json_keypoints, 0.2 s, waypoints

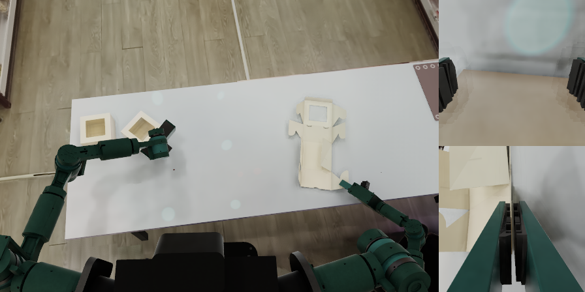R 349 -537 43, 67 47 -58, -17 -66 -73, 3. L 535 186 39, 27 12 -96, -77 62 -14, 80. Camera -43 -43 1385, 39 -1 -92, -2 -100 0
{"right": {"points": [268.4, -592.3, 111.9, 350.9, -528.8, 51.2, 347.0, -544.2, 34.2]}, "left": {"points": [503.5, 172.2, 153.7, 496.9, 217.6, 32.0, 573.9, 155.3, 45.7]}}

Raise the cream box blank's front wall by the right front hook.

{"right": {"points": [268.4, -592.2, 112.1, 350.7, -529.7, 50.2, 347.3, -543.1, 35.5]}, "left": {"points": [512.6, 184.0, 153.8, 505.6, 228.3, 31.8, 583.1, 166.6, 45.9]}}
